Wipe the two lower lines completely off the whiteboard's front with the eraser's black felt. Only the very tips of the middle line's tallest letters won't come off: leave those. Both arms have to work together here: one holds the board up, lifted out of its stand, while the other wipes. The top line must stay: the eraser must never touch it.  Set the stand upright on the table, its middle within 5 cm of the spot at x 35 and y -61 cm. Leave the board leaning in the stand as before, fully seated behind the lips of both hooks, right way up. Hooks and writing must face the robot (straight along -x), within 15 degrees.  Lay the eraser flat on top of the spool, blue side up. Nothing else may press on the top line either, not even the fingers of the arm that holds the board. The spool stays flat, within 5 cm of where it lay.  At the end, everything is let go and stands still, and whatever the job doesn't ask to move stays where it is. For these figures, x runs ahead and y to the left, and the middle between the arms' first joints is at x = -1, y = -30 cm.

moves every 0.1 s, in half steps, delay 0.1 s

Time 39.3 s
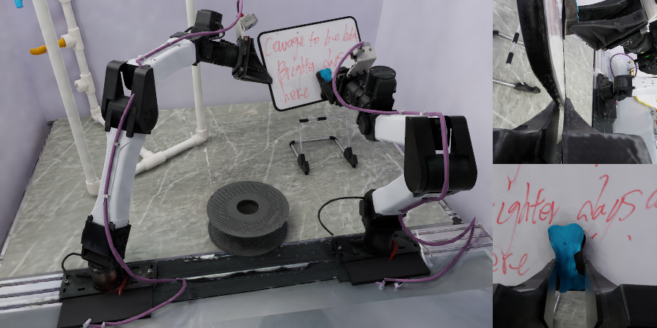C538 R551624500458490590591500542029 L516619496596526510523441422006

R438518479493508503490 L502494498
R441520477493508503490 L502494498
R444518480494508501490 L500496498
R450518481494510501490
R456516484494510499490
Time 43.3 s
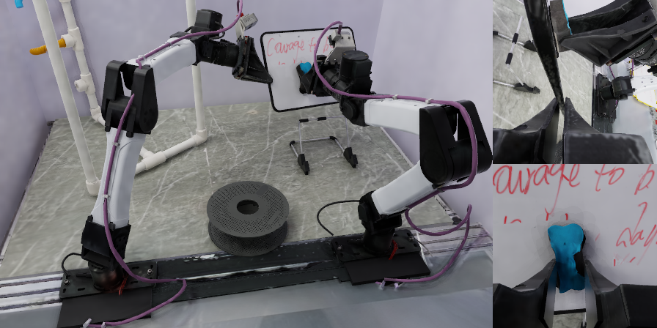C538 R544620504463499593592513537029 L517619496596525509523441422007

R551526524496486499490 L497498506
R551524524498486500490 L495498505
R549516521500486500490 L495498505
R549506521502486500490 L495500505
R551500524504486499490 L497498506
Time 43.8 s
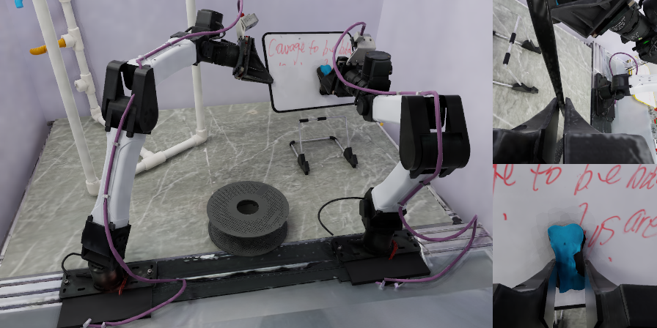C538 R557625510463503593592515536029 L517619495596525508522441422007

R551494526506486499490 L497498506
R551492526508486499490 L497500506
R551492526508486499490 L497500506
R549490525508486497490 L497500506
R540486520510488497490 L497500506
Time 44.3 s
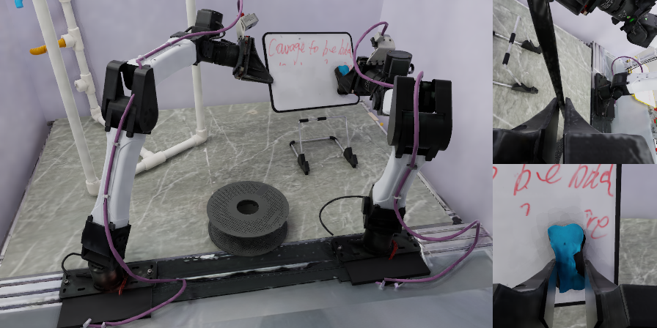C538 R571628517462504592591516537029 L517618495596525508522441422007

R530486514508488497490 L497500506
R517488507508490497490 L497500506
R512486502508490497490 L499502506
R508484489510492497490 L499502504
R507482479512492498490 L501504504
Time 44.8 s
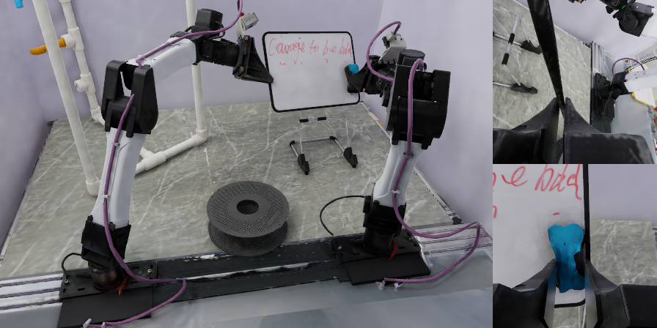C538 R578628520459503591590517539029 L517618495597525508521441422007

R511476463512494500490 L501504504
R511474449512494500490 L499504506
R501480421514494500490 L499504506
R489486406515492496490 L499504506
R480492416513490496490 L501504504
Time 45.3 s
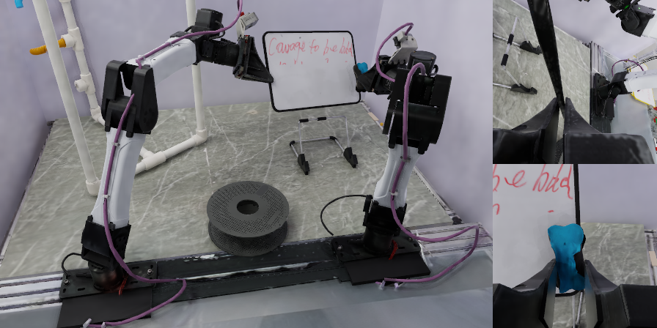C538 R583625513461498592591515539029 L517618495597524508521441422007

R476496428511490495490 L499504504
R476504440509492495490 L499504506
R478516442507492497490 L499504506
R481514447507494497490 L499504504
R485510453507494497490 L499504504
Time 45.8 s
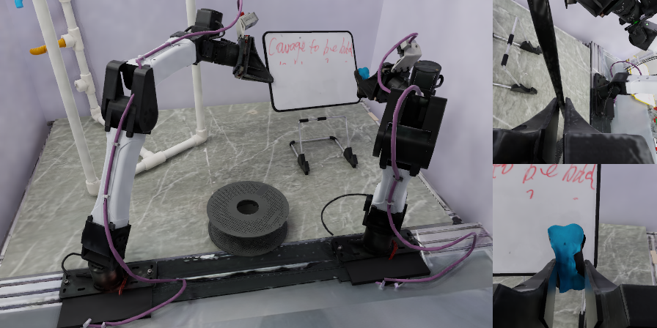C538 R580624503458494591590511542029 L517618495597524508521441422007

R485510462505494497490 L499504504
R486510470502494498490 L500504502
R488514472
R488518472500496500490
R488520468502496500490
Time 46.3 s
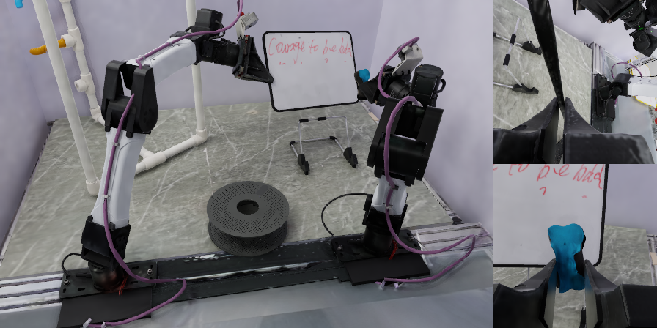C538 R579623498457492590590508543029 L517618495597525509522442422007

R486518468
R490514474
R491512480
R492512485
R492514487
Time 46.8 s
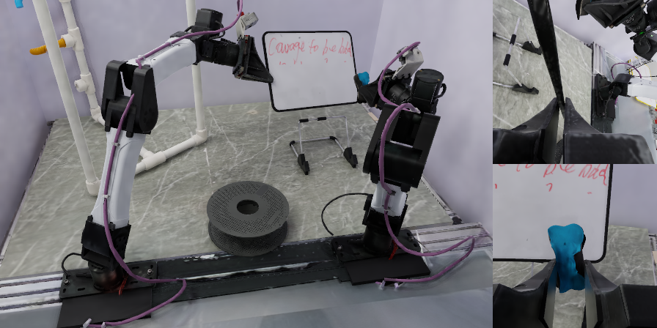C538 R579624496457491590589508544029 L517618495597525509522442422007

R492514487
R492514489
R494512489
R497506493
hold
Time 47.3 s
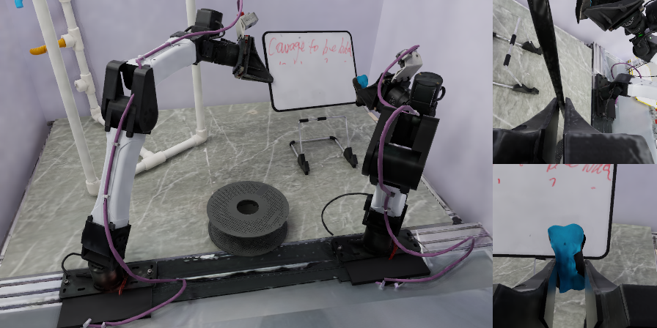C538 R578625494456491589589508545028 L517618495597525509522442422007

hold
hold
hold
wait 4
R485512494495498495490 L502510502500502498494
R469520487489496492490 L506518503
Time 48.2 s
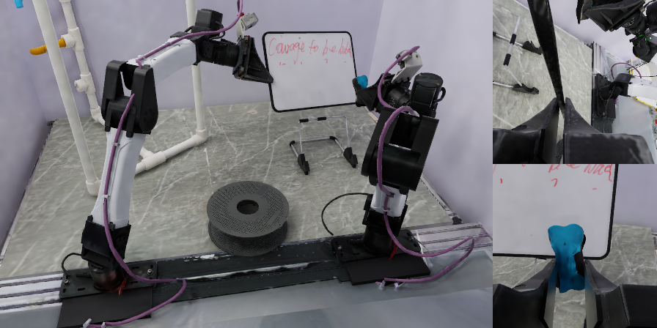C538 R578625494455491589589508545028 L517618495597525509522442422007

R435544474478492483490 L509542507501508494494
R408566464469488475490 L513556508501512492494
R395588459460488470490 L517568510501516490494
R397600455452492467490 L520580513500520488494
R406604452449496462490 L524594518500522488494
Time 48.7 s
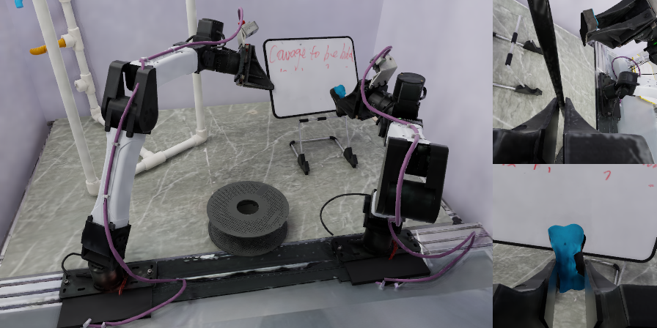C538 R558633486443507582582504557028 L518624496598521506517444419007

R412596449451496461490 L523610520495522489494
R419578442456498457490 L522616517493522491494
R424568438460500456490 L520612515493520491494
R427558431462500456490 L519604511494520489494
R430552427464502458490 L517598509495520489494
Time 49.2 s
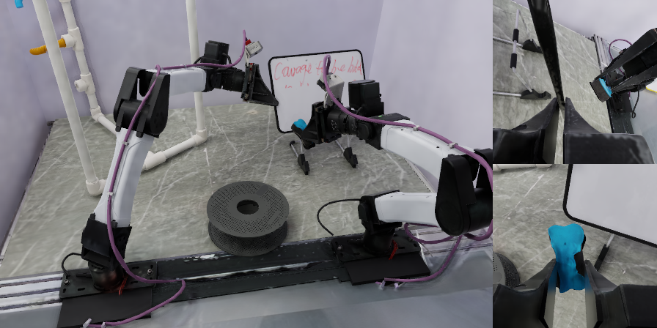C538 R534648471436541566573503569028 L522640500599515496505445417007

R435546422463504460490 L515588506493520491494
R433538416465504463490 L514582504491518493494
R433530416469506465490 L510564501490514497494
R433524418470506467490 L508544501492510497494
R445518431476506472490 L506522501494508497494
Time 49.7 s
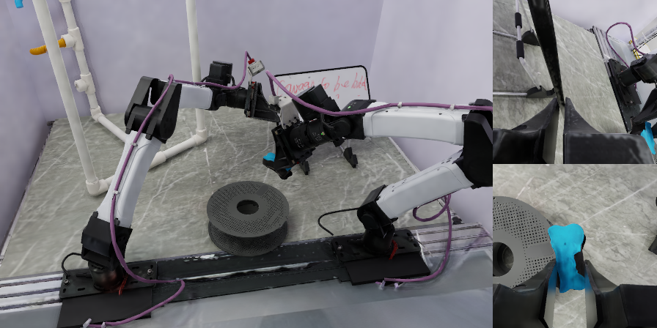C538 R516659451444570545566504575028 L524653501599511489497444417007

R455512445479508477490 L504512503496506497494
R471500465488508486490 L504514503494506499494
R479496479491508491490 L504518503492506501494
R489492490497506493490 L504518503492504501494
R494486499501506496490 L504524501490504501494
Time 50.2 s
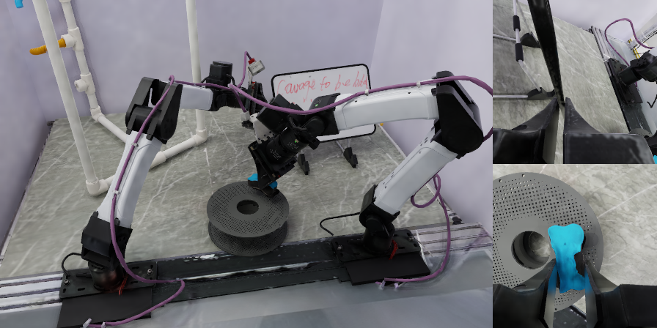C538 R510664442452580537566506575029 L524650501599509488494447415007

R495484503 L500530498488502502494
R497482506 L500524498490502503494
R495484505 L500510500494500501494
R495484505
R495486505 L500488500
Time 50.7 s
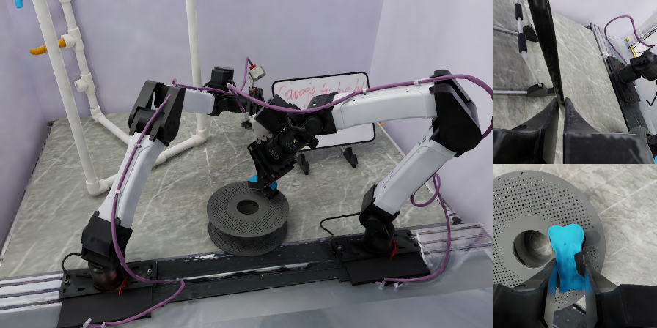C538 R510663442453580537567505574029 L524656501599510486494442419007

R499492504 L500488500
L500490500
L500490500
L500492500
L500492500
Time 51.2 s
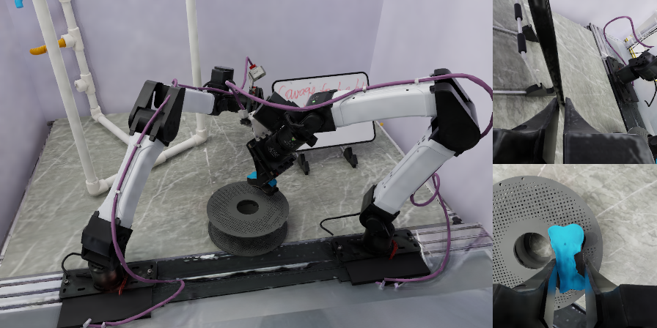C538 R510662443454580539568504573028 L524655501599510486494441419007

L500492500
L500492500
L500492500
L500492500
L500492500
L500494500
L500494500
L500494500
L498494500
L500494500
L500494500
L500494500
L500494500
R498502500 L500500502
R498506500 L498504502498500500494
R498514498 L497516506496500499494
R498520498 L495528509494502499494
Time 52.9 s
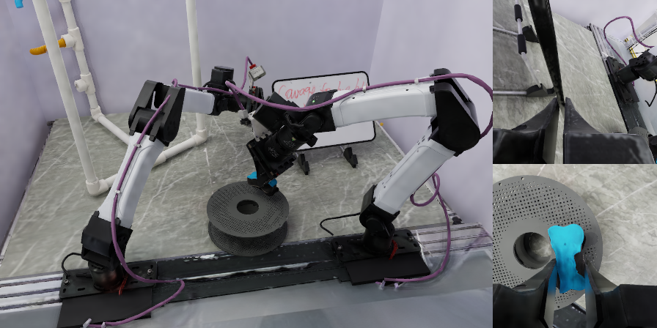C538 R510662443454580539568504573028 L524655501599509486494442419007

R498530498 L495538507492502499494
R503540496 L495550507490502501494
R509548495 L496562501488500502494
R511550494 L496576497488498502494
R509544495 L497586492485498504494
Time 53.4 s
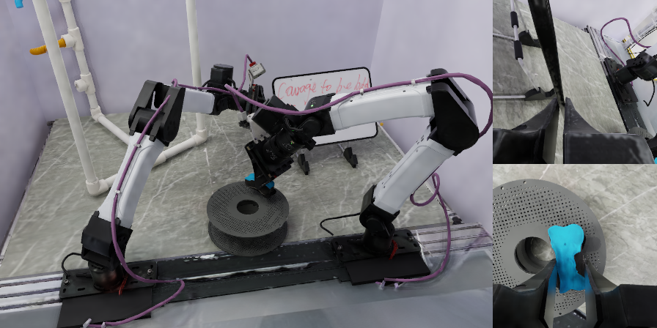C538 R508664443453579539568504573028 L525653501599507485492443418007

R509540495 L498594488483498506494
R509536495 L498590488483498506494
R509534495 L500582488485498506494
R509530495 L499582490485498506494
R511530495 L502582488485498506494
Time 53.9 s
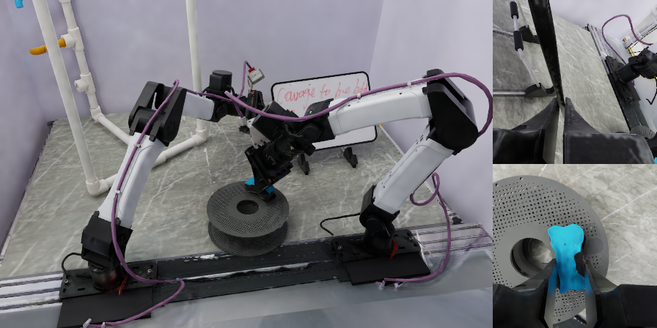C538 R508667443452579539567505574028 L524657500599506485491443418007

R513528496 L501578490485498506494
R513528496499502494490 L502578488485498506494
R515526496499502494490 L501576490485498506494
R515526496499502494490 L501574492485498506494
R514522498 L503570492485498508494
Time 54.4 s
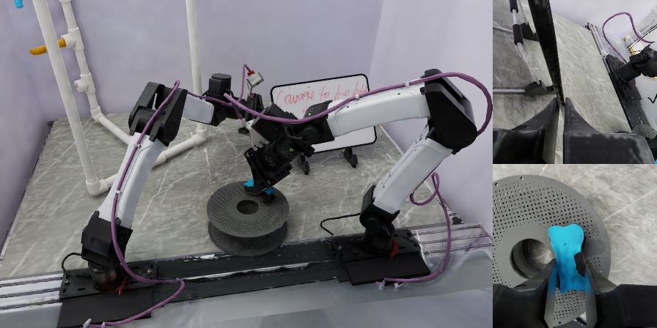C538 R508668442452579539567504574028 L524659499599506485491443418007

R508512499 L503570492485498508494
R506508501 L503572492483498508494
R506508501 L503572492483498508494
R506508499 L503568492485498508494
R506508499 L503556494487498506494
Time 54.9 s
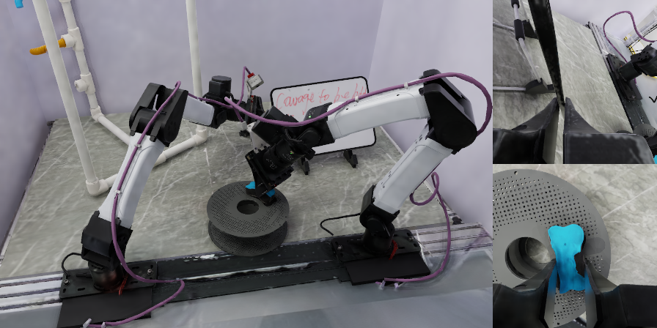C538 R509669442453579539568504573028 L524664499599507485492440420007

R506508499 L503530496491498505494
R506508499 L503522496493498503494
R506508499 L503522496493498503494
R506508499 L503522496493500503494
R506508499 L503520496495500503494
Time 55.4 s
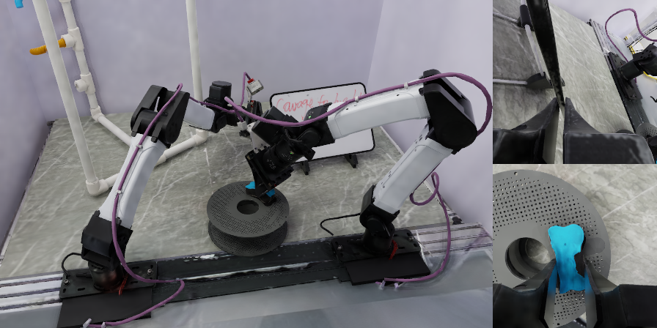C538 R509669442453579539568504573028 L524665499599506486492440421007

R506508499 L503520496495500503494
R506508499 L503520496495500503494
R506504499 L502516498495500503494
R506500499 L502514502495500503494
R506500499499500496525 L499506510495500505494
R506500499499500496525 L498498516497500506494
R506500499499500496523 L497494520497500508494
R506500499 L495490521499500506494
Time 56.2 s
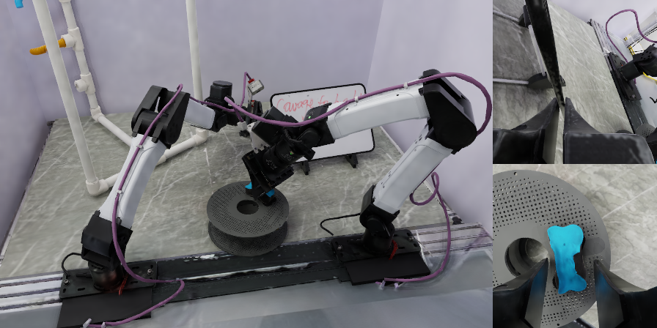C538 R509669442453579539568504573051 L524665500599507486493438422007

R508488497 L493492517
R508478497 L492496511
R509454495 L493500503
R505426495 L494498499
R505402495503500507500 L494498497
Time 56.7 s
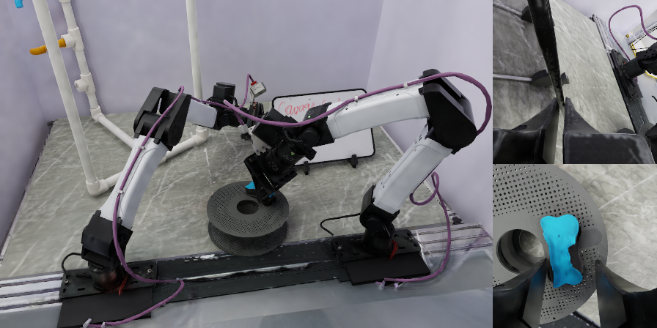C538 R511670442457582538568502573052 L525668500598510484494437423007

R509396495503500508500 L495502493
R517414494503500507500 L495502493
R523432495 L497502493
R523444495 L497504493
R521446497 L499504492
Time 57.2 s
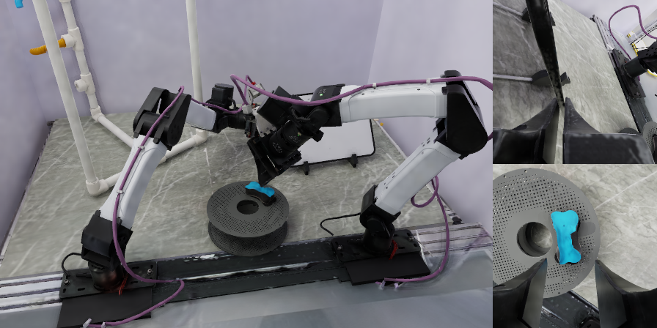C538 R513657440455581539568503573052 L524668500599508485493439421007

R514446500 L499504492
R512450502 L499504492
R508454503 L499504492
R508456503 L499504492
R506454503 L499504492
